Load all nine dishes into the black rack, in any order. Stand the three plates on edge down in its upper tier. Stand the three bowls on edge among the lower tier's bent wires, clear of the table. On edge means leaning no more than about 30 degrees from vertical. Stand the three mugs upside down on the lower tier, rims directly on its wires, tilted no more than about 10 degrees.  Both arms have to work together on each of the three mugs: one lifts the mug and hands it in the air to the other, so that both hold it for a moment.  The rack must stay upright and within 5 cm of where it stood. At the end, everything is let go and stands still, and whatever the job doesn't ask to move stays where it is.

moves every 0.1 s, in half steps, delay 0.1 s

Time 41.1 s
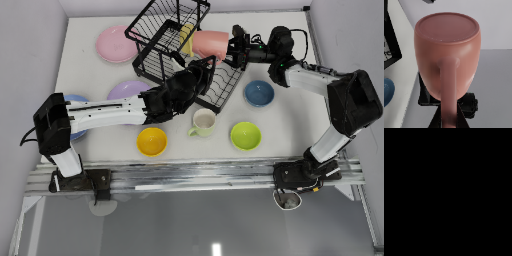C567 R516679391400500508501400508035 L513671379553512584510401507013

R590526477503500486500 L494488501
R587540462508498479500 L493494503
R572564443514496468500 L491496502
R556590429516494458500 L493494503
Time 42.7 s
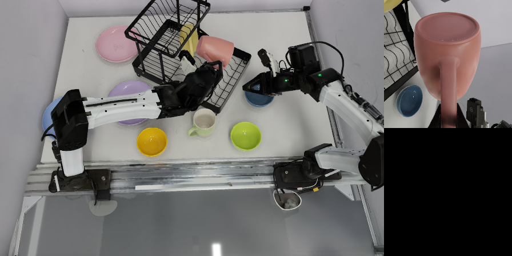C567 R540699367418556515443428460039 L519687384543534584544411513013

R564594431508482436500 L495596527490490563490
R568592432508482436500 L484596530492488564490
R574592433508482436500 L476592530492486566490
R576598431507482434500 L464588530493484566490
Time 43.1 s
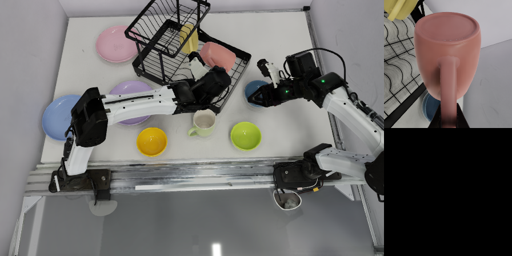C567 R546705361432571518432449447039 L521700387532548582565426517013

R578602432505482434500 L454584530495484568490
R576612435505482434500 L437580531497480569490
R574622441505482434500 L427576531501480571490
R555632456500486445500 L414568534503476572490
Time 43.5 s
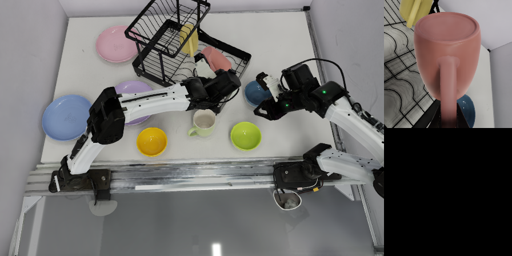C567 R552714354449584521428472437039 L519711390516557580581446522013

R538636471496492455500 L405562537504474572490
R527606485496498469500 L417540531508478556490
R520570494496500479500 L410536536510476555490
R520542494494502487500 L401534538511474557490
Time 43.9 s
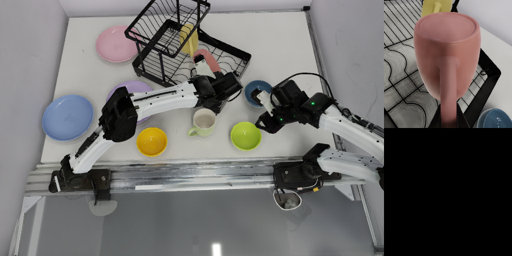C567 R555727352461590520428484433039 L511720395499560580590466527013

R520530490494502489500 L414524534513476549490
R521532484490500488500 L409532540513474549490
R522534480488500488500 L405532541511474549490
R522532480488500488500 L409524542512476545490
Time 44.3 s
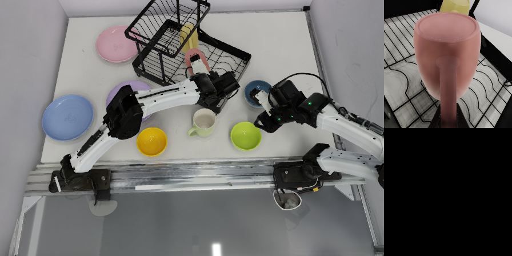C567 R554728353462590522427485433039 L504726400484558580592479534013

R518526481490500490500 L410518544512476543490
R513516484493500493500 L414510536513480539490
R508506491 L423502532513482537490
R505504495 L437496519512486533490
